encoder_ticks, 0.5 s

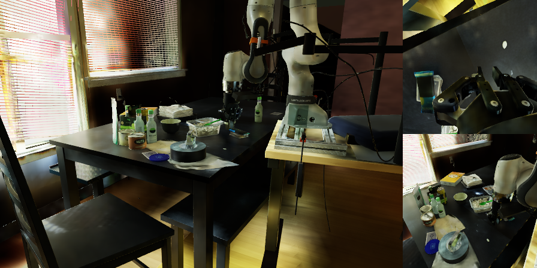R joints 36 8 -10 -168 9 177 53, 305 130 94, 2 1 -100, 57 82 2, 24. Camera 9 1421 427, 31 -91 -27, -95 -32 0
2460,2143,1932,142,2151,4058,2649,24

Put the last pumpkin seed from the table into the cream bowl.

2525,2242,1978,244,2178,4035,2737,25
